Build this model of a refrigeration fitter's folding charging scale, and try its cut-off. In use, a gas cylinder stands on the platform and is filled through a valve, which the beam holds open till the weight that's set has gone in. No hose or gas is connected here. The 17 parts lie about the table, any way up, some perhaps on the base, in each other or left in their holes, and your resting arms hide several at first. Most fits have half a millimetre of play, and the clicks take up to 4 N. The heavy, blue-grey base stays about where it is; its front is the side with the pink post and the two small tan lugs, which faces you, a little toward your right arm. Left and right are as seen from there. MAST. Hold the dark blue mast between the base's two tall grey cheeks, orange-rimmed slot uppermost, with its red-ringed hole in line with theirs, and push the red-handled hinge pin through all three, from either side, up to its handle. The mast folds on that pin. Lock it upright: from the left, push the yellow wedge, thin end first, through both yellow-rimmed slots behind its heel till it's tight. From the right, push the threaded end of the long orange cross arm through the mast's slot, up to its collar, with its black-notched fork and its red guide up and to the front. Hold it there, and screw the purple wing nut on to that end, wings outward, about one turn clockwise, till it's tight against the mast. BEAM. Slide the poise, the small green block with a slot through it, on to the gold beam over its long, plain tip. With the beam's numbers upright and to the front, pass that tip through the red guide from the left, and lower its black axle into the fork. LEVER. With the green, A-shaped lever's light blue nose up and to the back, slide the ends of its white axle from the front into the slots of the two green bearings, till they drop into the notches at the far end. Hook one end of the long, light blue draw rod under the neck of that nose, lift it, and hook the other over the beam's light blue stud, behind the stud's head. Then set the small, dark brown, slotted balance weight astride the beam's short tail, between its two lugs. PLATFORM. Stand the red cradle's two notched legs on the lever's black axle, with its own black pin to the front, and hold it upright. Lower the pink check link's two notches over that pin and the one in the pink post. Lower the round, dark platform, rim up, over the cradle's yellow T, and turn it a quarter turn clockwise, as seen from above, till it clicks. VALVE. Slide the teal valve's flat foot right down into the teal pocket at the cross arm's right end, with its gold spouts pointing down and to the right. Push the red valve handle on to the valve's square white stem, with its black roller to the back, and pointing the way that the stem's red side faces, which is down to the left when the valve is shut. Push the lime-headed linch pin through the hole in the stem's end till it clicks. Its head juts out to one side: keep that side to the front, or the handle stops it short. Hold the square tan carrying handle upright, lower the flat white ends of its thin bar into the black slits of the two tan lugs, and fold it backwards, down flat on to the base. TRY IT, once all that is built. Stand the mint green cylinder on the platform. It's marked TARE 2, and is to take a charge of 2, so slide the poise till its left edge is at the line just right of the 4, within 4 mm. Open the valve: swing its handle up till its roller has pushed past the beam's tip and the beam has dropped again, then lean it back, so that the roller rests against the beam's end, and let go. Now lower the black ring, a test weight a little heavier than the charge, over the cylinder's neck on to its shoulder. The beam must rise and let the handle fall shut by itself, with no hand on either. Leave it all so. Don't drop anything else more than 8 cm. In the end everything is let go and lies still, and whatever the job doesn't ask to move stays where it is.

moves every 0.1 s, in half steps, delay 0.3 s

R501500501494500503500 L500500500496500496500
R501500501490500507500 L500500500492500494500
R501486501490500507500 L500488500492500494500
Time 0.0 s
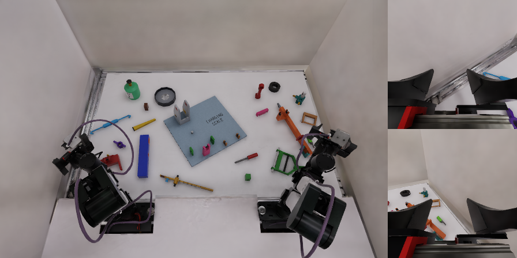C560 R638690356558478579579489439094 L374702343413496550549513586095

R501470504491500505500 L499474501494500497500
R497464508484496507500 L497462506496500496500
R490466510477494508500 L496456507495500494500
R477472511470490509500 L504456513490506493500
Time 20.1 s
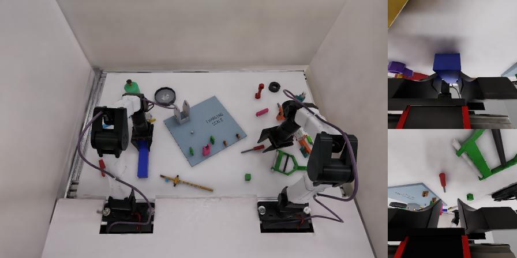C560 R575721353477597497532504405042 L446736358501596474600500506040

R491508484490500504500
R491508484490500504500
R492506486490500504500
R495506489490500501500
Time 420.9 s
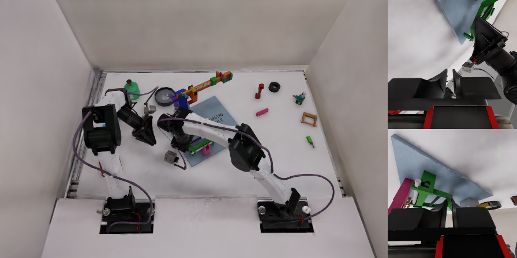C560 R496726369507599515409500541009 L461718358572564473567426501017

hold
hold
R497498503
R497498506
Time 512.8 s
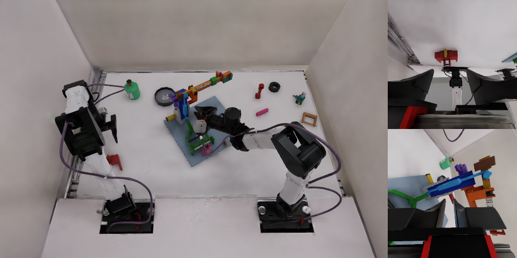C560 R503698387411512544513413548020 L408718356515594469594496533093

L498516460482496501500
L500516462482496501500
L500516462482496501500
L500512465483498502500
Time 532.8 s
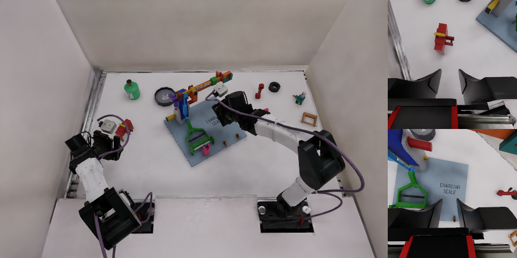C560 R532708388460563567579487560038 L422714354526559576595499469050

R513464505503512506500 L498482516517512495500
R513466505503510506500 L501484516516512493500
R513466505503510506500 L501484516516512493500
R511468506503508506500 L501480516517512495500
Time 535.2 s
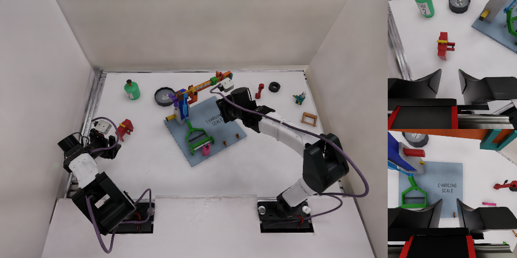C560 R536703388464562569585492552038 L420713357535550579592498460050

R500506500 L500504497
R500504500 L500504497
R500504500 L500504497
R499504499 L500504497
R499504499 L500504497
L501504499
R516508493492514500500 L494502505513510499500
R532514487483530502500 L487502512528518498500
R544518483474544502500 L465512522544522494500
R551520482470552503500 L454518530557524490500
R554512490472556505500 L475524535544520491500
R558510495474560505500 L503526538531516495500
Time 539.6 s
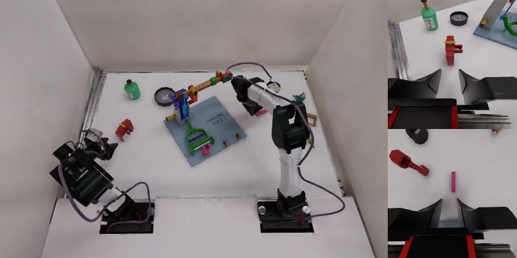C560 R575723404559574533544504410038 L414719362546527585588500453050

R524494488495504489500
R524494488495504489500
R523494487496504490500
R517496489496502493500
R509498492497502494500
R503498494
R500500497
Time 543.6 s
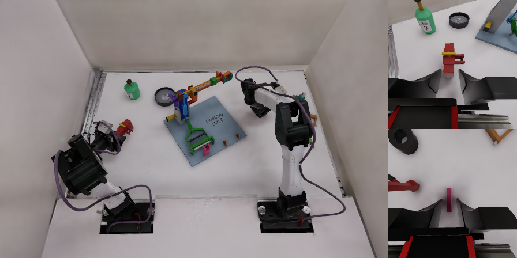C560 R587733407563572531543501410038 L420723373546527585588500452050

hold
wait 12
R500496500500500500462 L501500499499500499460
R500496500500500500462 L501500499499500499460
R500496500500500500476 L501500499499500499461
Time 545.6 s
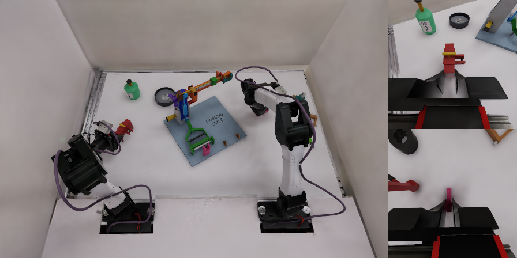C560 R587733407563572531543501410012 L420723373546527585588500452024

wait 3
R500470497499498499490 L504482496496500496490
R499442493497496500490 L509466489490500493490
R474420486497480503490 L523436484489504491490
R445398486501464504490 L533408485493508493490
R431398482504454507490 L541396488500510500490
R424416475503450506490 L553404483503514500490
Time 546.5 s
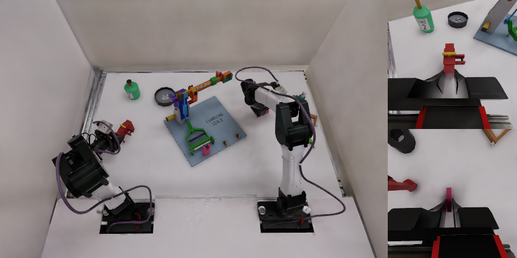C560 R587731405563572529544498410012 L421722371547529583588495452024

R427444472500452506490 L557420479500514500490
R437464474498454504490 L557428473500514500490
R440470477500456503490 L559426472503516500490
R438466476503456503490 L559426469506516503490
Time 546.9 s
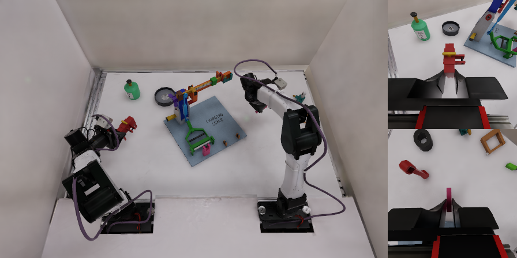C560 R579715401555573542561500420012 L429708367552530580585492448024

R449470490507466504490 L540442481506512503490
R449470487507466504490 L543446479507512504490
R451474486507464504490 L546446473508512506490
R445476477507460504490 L556440466510514507490
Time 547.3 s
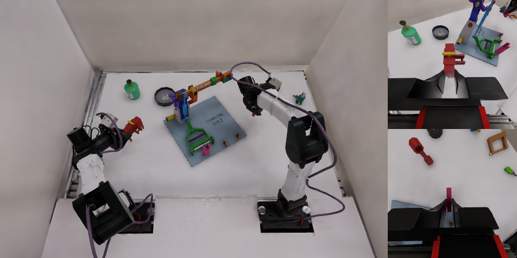C560 R574713395548574548572498431012 L437700362556530577582491443024

R436470470507454504490 L564432472515518510490
R432466468508450506490 L570434481517520512490
R440470480508456506490 L554448493514516512490
R438476476507454504490 L552462523514512512490
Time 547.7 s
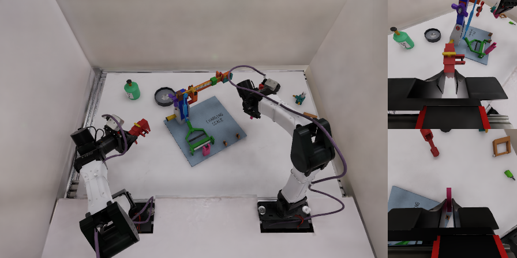C560 R570710390541574554582497443012 L445695356561530573578492438024

R436482473507452504490 L548470551515510510490
R441488476507458504490 L538470558518508510490
R437486474507456504490 L540470569521506508490
R434482477508454506490 L544466576525504506490
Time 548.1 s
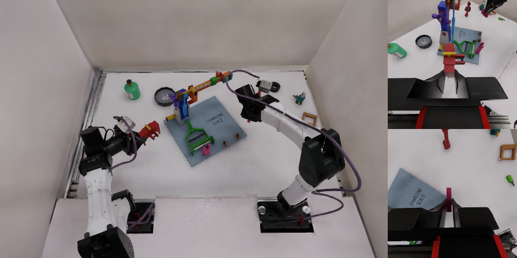C560 R563706383528573562592498462012 L458691353569532565570496428024

R438486478508458506490 L545460571528504504490
R431488474507452507490 L559460568530508502490
R426488471507450507490 L562462568530506499490
R434490480507456507490 L552462561528504498490
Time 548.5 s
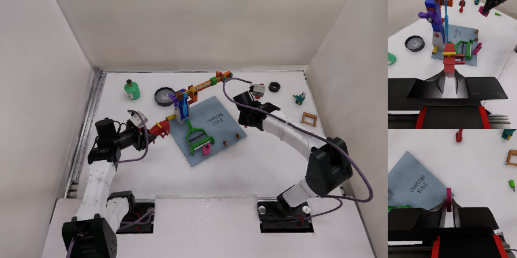C560 R559706378518574565597497477012 L465695357572536559565494424024

R427492472508452509490 L559466554527506497490
R423494471508448509490 L562466551528504495490
R415500459508442509490 L571474546528506495490
R408500455510436510490 L574480540526508492490
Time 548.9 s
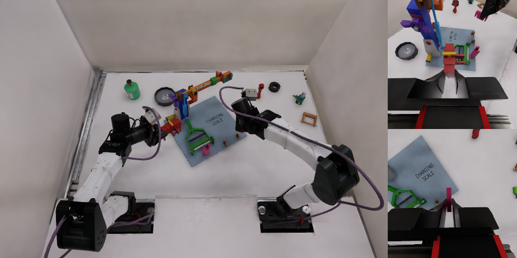C560 R552705372505574567600497496012 L475697362576536555560495420024

R411506452511436509490 L561482539526502492490
R414510452511436509490 L556482536524502491490
R424510451510442507490 L553482530524502491490
R431508453508448509490 L552480528526502489490
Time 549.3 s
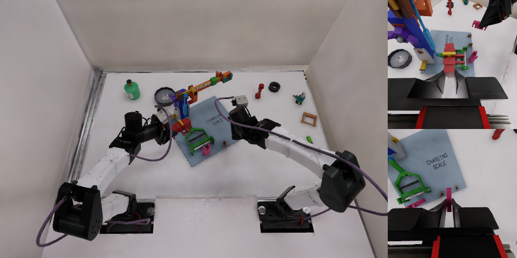C560 R544708363486574566597497523012 L486701364579535550555495417024

R444500470507462510490 L546480525523500489490
R455492487508474512490 L543478522523500489490
R462486503508484512490 L538474522523500489490
R466486505508488512490 L533472524523500489490
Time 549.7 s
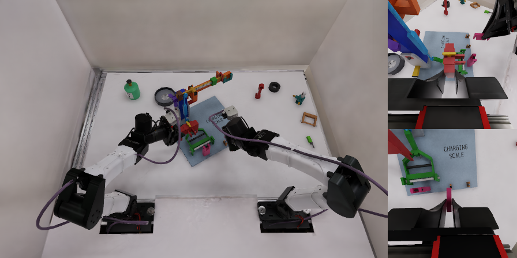C560 R538712354473575561589496545012 L493705364581535548553495415024

R469486505505488511490 L529470522523500489490
R469486505505490511490 L526470522523500489490
R472488505507492510490 L523472522523500489490
R479490504505494509490 L522474520523500489490
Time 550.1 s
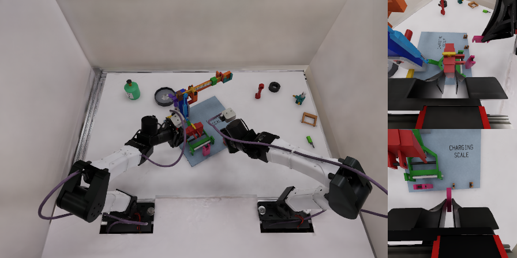C560 R537712354470574560588496548012 L497708364581534547552495415024

R486494502503496506490 L518476522521500491490
R497498503 L515476519521500491490
L512476522521500491490
L512478522521500491490
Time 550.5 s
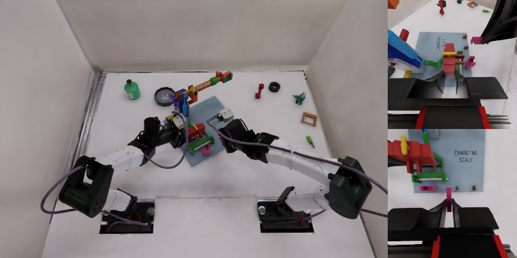C560 R534711355465571561586499551012 L499710364582533547551495414024

R504500502 L512480522520500492490
R504502502 L512478519520500492490
L511480517519500493490
L509480516517500492490
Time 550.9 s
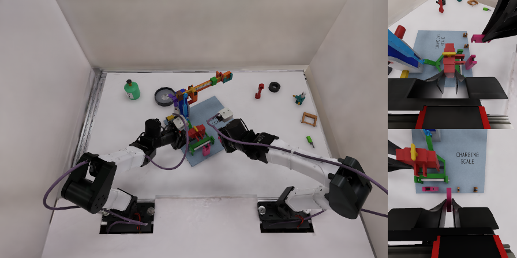C560 R533710355464571561586500552012 L499712364582533547551495414024

L509478516516500493490
L510478513516500493490
L508478512514500495490
L508478512514500495490
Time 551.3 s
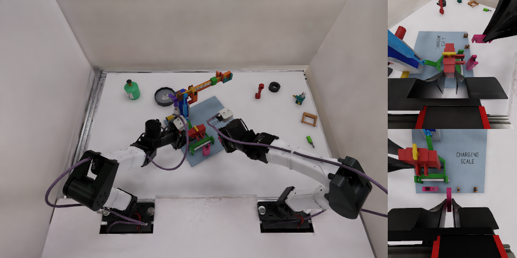C560 R533710355464571561586500552012 L499713364582532547551496414024

L508478512514500495490
L508478512514500495490
L508478512514500495490
L505478511511500495490
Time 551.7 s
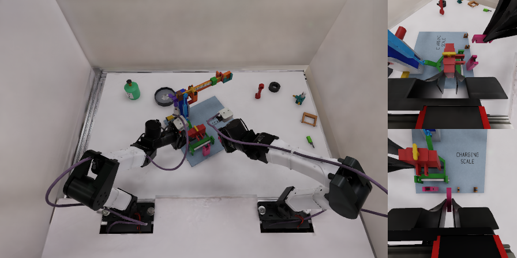C560 R533710355464571561586500552012 L499713364582531547551496414024

L504480510510500496490
L503486509506500497490
L501492504
L500496503
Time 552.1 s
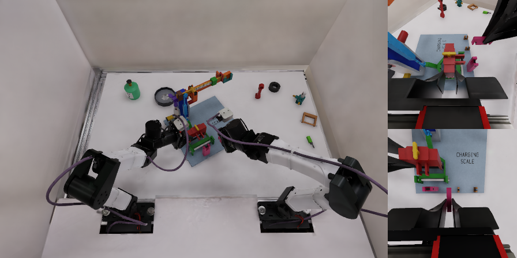C560 R533710355464571561586500552012 L500711365583528548551499414024

hold
hold
hold
L500500503
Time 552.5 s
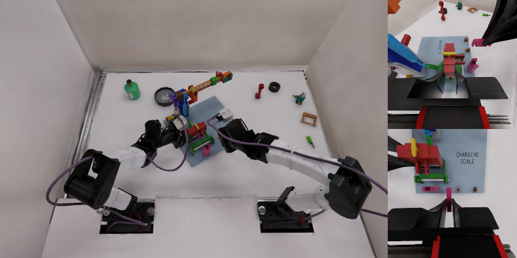C560 R533710355464571560586500552012 L500710366583527549551500414024

L500504503
L499504501
L499504501
L501502501
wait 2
L500502500
hold
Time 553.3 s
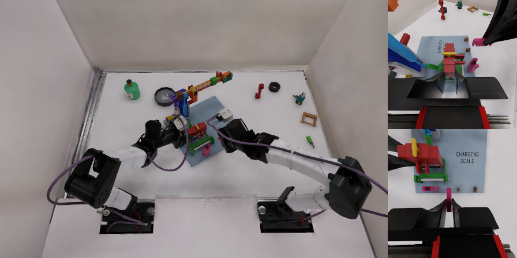C560 R533710354464571560586499552012 L500711366583527549551500414024

hold
L499504499
L499506499
L497506497
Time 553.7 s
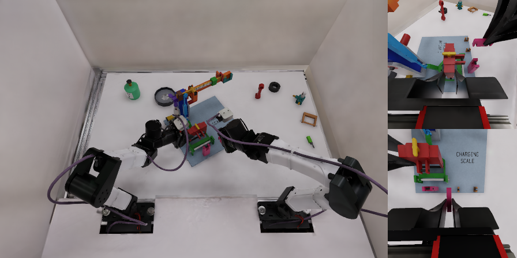C560 R533710354464571560586499552012 L500711366583527549551500414024

L497506497
L497506497
L499504499
hold
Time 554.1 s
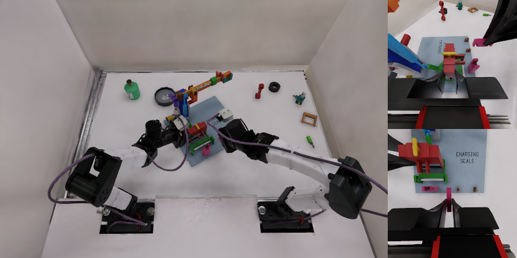C560 R533710355464571560586499552012 L500711366583526549551500414024

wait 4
L499500499
hold
hold
hold
L500500500
hold
L500500500
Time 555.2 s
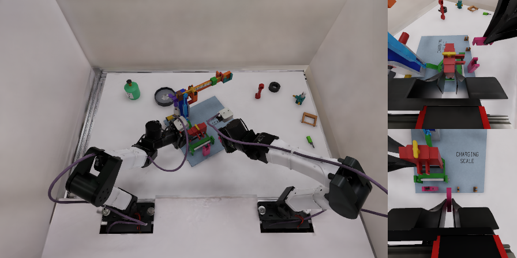C560 R533710355464571560586499552012 L500712366583527549551500414024

L500502500
hold
hold
hold
L499502501
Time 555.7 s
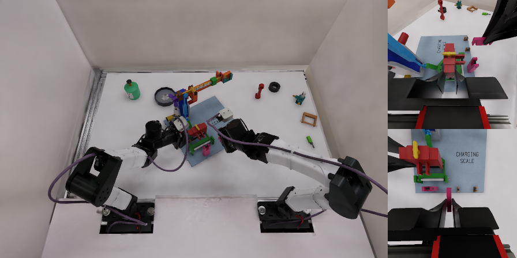C560 R533710355464571560586499552012 L500712365583527548550499414024

L499502501
L499504501
hold
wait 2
L500500500
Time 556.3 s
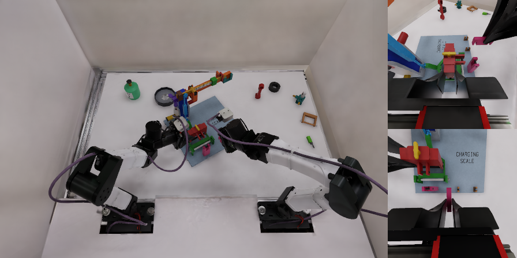C560 R533710355464571560586499552012 L500712365583527548550499413024

hold
L500502500
hold
hold
L500502500
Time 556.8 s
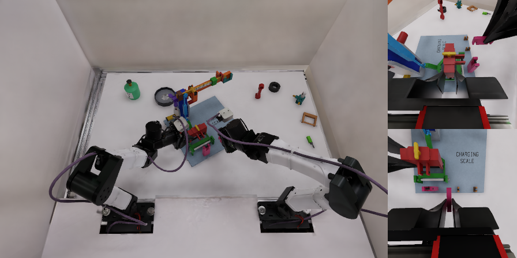C560 R533710355464571560586499552012 L500713365583527548550500413024

L500504500
hold
hold
hold
hold
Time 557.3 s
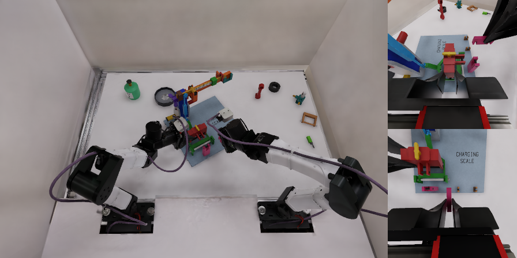C560 R533710355464571560586499552012 L500713365583527548550500413024

hold
hold
hold
L500502500
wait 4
L500502500
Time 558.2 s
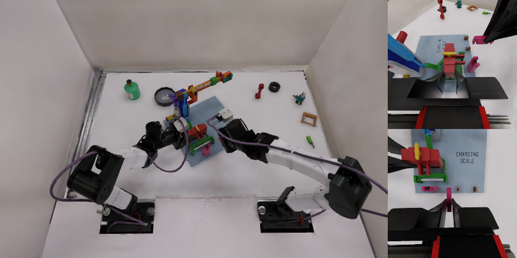C560 R533710355464571560586499552012 L500713365583527548550500413024

L500504500
hold
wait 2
L499502501
hold
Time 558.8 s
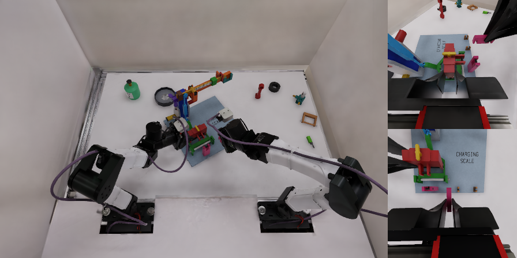C560 R533710355464571560586499552012 L500714365583527548550500413024

L500504500
L500504500
L500506500
L500508500
L500512500
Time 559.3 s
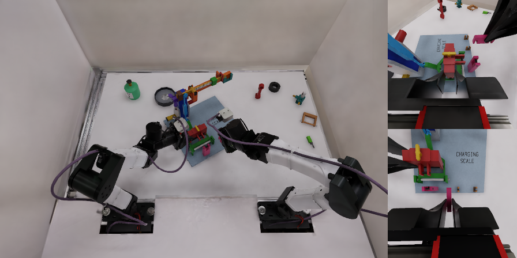C560 R533710355464571560586499552012 L500714365583527548550500413024

L500514500
L500514500
L501512499
L501510499
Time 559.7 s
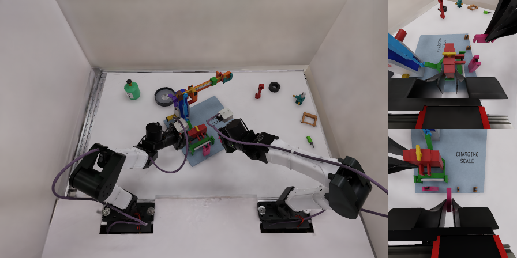C560 R533710355464571560586499552012 L500715366583526549551500414024

L500508497
L500506497
L500502497
hold
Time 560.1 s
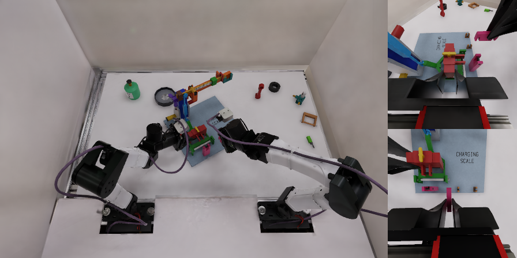C560 R533710355464571560586499552012 L500717366583527549551500414024

hold
hold
hold
hold
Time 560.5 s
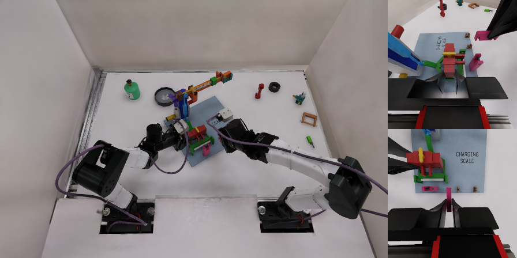C560 R533711355464571560586499552012 L500717366583527549551500414024

hold
R490494501499504499490
R479490504497508497490
R463482505497508497490
R452474501
R448474497
R451478497500502503490
R452484499
R449486498
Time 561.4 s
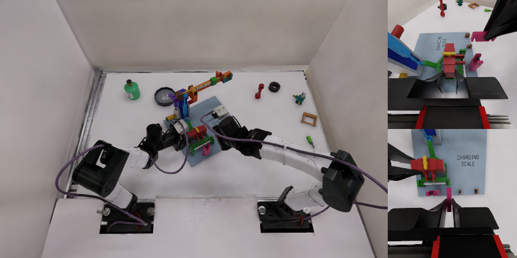C560 R528709356467572561587498549012 L500717366583527549551500414024

R446486501501500501490
R448486503503500503490
R460490502
R466490502503500506490
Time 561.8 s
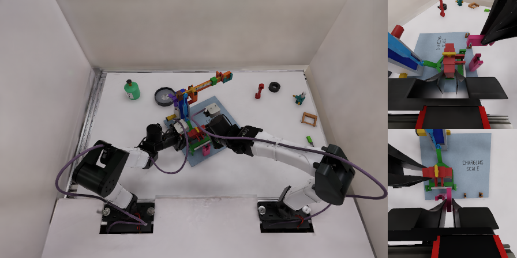C560 R520707357467572561587498550012 L500717366583527549551500414024

R469488502503500506490
R469486502504500507490
R473490501503500506490
R480498497
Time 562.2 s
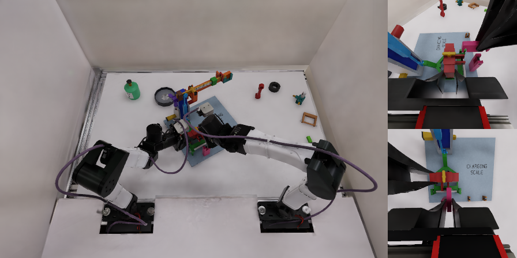C560 R516707358467572561587498550012 L500717366583526549551500414024

R486502497
R487506495501500504490
R489506494
R490506493
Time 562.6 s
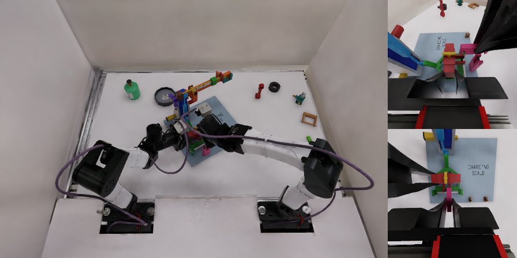C560 R514708358467572561587498550012 L500717366583526549551500414024

R492506494
R492504494
R492504494
R490502493
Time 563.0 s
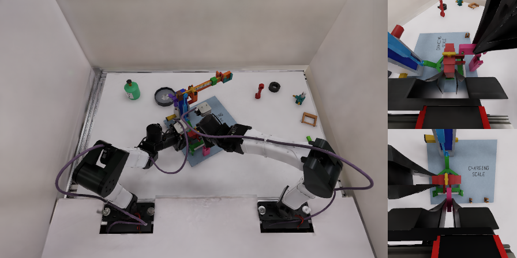C560 R514707359466571561587498550012 L500717366583526549551500414024

R493502493
R490502493
R492502494
R496502496
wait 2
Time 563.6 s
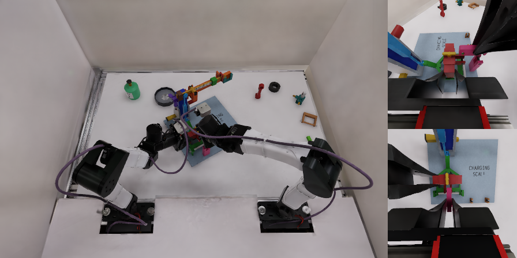C560 R513708358465571561586499550012 L500717366583526549551500414024

R503504500
R501502499
R501502499
hold
